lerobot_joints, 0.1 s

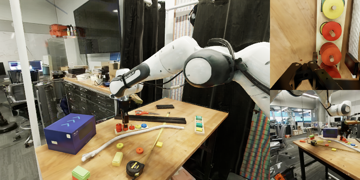R joints 5 40 -7 -79 6 119 -64, 730 6 49, 0 0 -100, -88 48 0, 51. Camera 125 469 470, 71 -66 -25, -68 -73 -3
{"j1.pos": 5.4, "j2.pos": 40.2, "j3.pos": -6.9, "j4.pos": -78.9, "j5.pos": 5.8, "j6.pos": 118.7, "j7.pos": -64.0, "grip.pos": 61}

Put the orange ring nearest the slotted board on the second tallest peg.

{"j1.pos": 6.3, "j2.pos": 33.8, "j3.pos": -7.2, "j4.pos": -83.2, "j5.pos": 5.1, "j6.pos": 116.5, "j7.pos": -63.8, "grip.pos": 61}
